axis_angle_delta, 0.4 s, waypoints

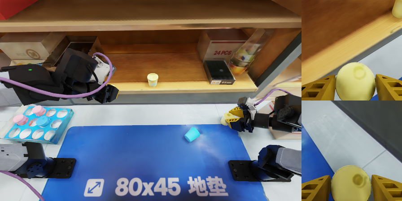R 210 -353 53, 49 66 -57, 81 -59 1, 47. L 256 167 184, 64 -31 -70, -48 -87 -6, 46. Camera -82 -3 555, 60 2 -80, 1 -100 -1

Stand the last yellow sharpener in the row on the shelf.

right gripper: 0.3
left position: 1.7 -4.9 2.4; rotation: -0.46 -0.16 -0.87 12.5; gripper: 0.0
